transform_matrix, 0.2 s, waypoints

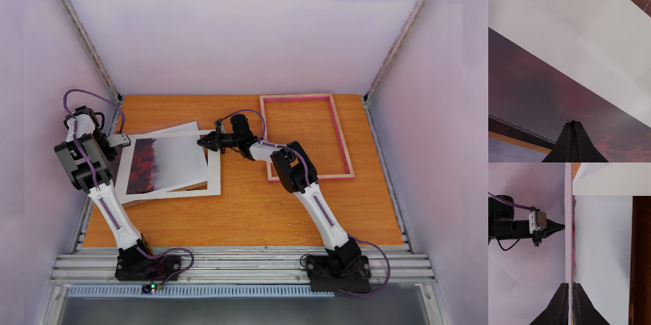R 459 169 62, 5 98 -20, 1 -20 -98, 2. L 409 523 23, 1 1 -100, -80 -60 -2, 0. Camera -163 4 967, 51 -1 -86, 0 -100 1
right matrix: 0.999 0.006 0.048 0.459 -0.046 -0.199 0.979 0.169 0.015 -0.980 -0.199 0.062; gripper: 0.002
left matrix: 0.599 -0.801 0.014 0.409 -0.801 -0.599 0.008 0.523 0.002 -0.016 -1.000 0.023; gripper: 0.000

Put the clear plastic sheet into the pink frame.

right matrix: 0.999 0.006 0.048 0.459 -0.046 -0.198 0.979 0.169 0.015 -0.980 -0.198 0.062; gripper: 0.000
left matrix: 0.592 -0.806 0.000 0.409 -0.806 -0.592 0.003 0.522 -0.002 -0.001 -1.000 0.032
